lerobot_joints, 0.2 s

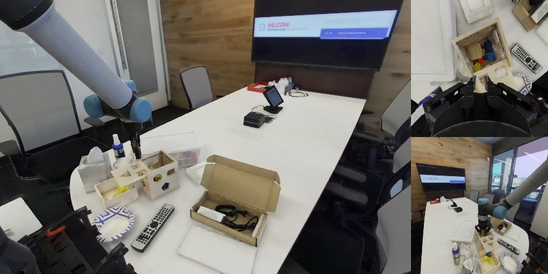R joints -170 -61 114 -142 -91 48, 504 222 182, -1 -3 -100, -61 -79 3, 22. Camera 84 -487 650, 69 56 -46, 62 -78 -2
{"j1.pos": -169.7, "j2.pos": -61.4, "j3.pos": 114.4, "j4.pos": -142.1, "j5.pos": -91.1, "j6.pos": 48.0, "grip.pos": 26}

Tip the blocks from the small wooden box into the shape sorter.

{"j1.pos": -166.6, "j2.pos": -62.0, "j3.pos": 117.0, "j4.pos": -143.6, "j5.pos": -91.7, "j6.pos": 62.1, "grip.pos": 26}
